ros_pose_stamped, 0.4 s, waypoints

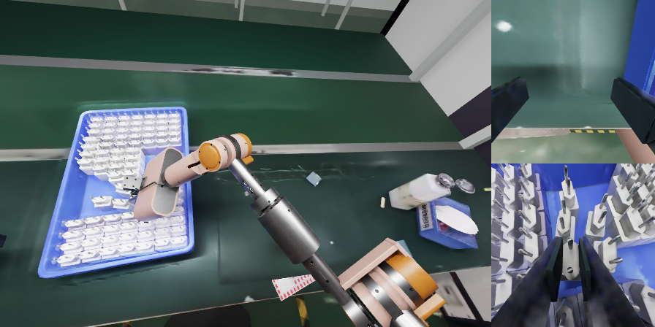R 538 125 78, 8 66 -75, 99 -13 -1, 13. L 458 405 98, 3 -3 -100, 2 -100 3, 78. Camera 346 -63 572, 47 -17 -86, -13 -98 13
right_pose: {position: {x: 0.5383, y: 0.1246, z: 0.0781}, orientation: {x: -0.703, y: -0.617, z: -0.263, w: 0.237}}
right_gripper: {position: 0.0134}
left_pose: {position: {x: 0.4577, y: 0.4051, z: 0.0975}, orientation: {x: 1.000, y: 0.008, z: 0.014, w: 0.016}}
left_gripper: {position: 0.0780}

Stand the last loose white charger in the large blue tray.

right_pose: {position: {x: 0.5391, y: 0.1239, z: 0.0683}, orientation: {x: -0.704, y: -0.615, z: -0.263, w: 0.240}}
right_gripper: {position: 0.0000}
left_pose: {position: {x: 0.4576, y: 0.4051, z: 0.0973}, orientation: {x: 1.000, y: 0.008, z: 0.014, w: 0.016}}
